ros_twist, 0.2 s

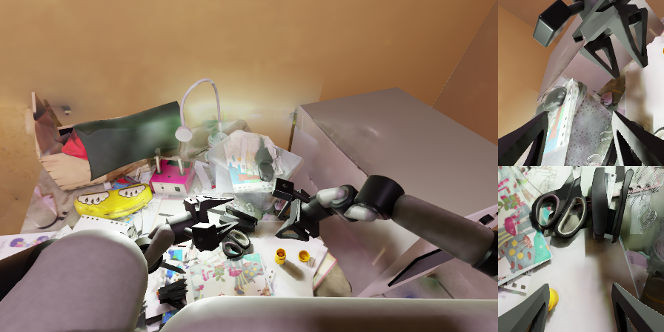R 399 -26 87, 6 64 -77, 98 -19 -8, 53. L 385 96 161, 48 -86 -17, -59 -18 -79, 55. Base. Camera 64 58 618, 72 0 -70, 1 -100 1

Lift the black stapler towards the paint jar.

right_twist: {linear: {x: 0.032, y: 0.050, z: 0.002}, angular: {x: 0.61, y: 0.12, z: -0.32}}
right_gripper: {position: 0.053}
left_twist: {linear: {x: 0.000, y: 0.000, z: 0.000}, angular: {x: 0.00, y: 0.00, z: 0.00}}
left_gripper: {position: 0.056}
cmd_vel: {linear: {x: 0.000, y: 0.000}, angular: {z: 0.00}}
